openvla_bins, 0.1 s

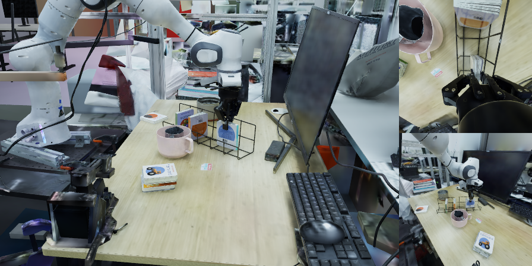R 105 -27 1311, 0 92 38, 68 -28 67, 21. Camera 569, 0 -92 -38

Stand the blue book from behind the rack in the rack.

128 128 129 128 128 128 120
